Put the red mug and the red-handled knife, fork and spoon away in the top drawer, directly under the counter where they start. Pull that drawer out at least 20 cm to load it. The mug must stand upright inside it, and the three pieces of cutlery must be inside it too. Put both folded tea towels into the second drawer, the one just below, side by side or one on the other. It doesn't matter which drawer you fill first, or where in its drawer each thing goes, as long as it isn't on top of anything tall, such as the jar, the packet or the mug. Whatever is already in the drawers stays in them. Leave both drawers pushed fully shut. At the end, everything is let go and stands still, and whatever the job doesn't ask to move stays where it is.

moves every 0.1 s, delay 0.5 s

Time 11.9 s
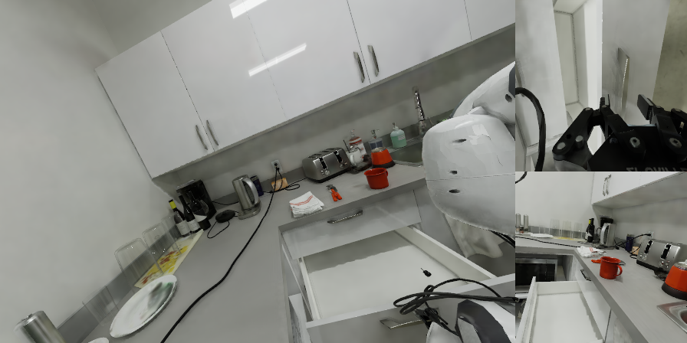C508 R562661346507556583495583444050e611519319

R483425562491493500500
R480430565491493500500
R477433566491493500500
R474435569492493501500
R471435572492493501500
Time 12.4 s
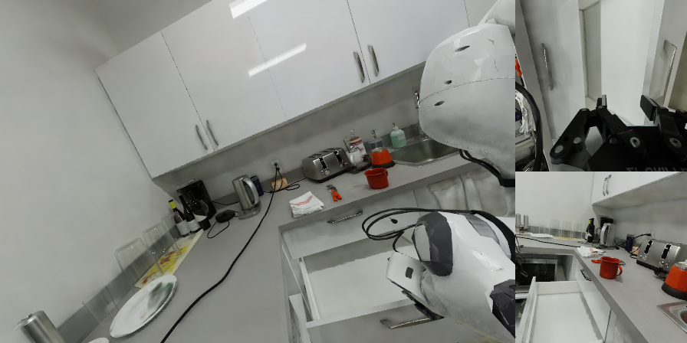C508 R559625359504566575493575434054e628489322

R467439576492493501500
R465444579492493501500
R461453584492493501500
R458461588492493501500
R453476591491493501500
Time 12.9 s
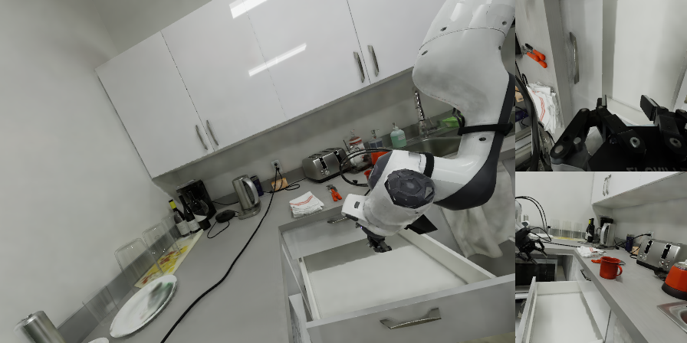C508 R555603379501574567494567426054e641477323

R449488594490493501500
R452500589491494501500
R458508585492496500500
R469512571493497499500
R477513560495498498500
